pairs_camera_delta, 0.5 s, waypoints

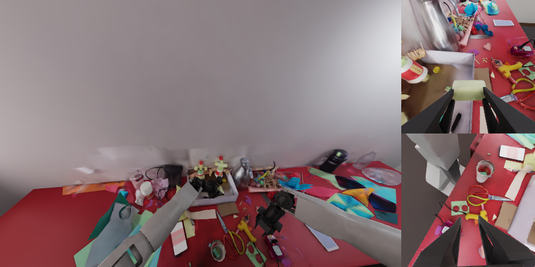R 289 473 547, -41 88 23, -58 -45 68, 34. L 133 392 766, 78 42 46, 20 53 -82, 47. Base. Camera 894, 0 -84 -55

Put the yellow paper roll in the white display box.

R: position x=+0 y=+0 z=+0 rotation rx=+0.1 ry=+0.0 rz=+0.1 grip=-1 | L: position x=+36 y=-19 z=+53 rotation rx=-0.5 ry=-0.3 rz=+5.2 grip=-5 | base forward=+0 left=+0 turn_left=+0.0
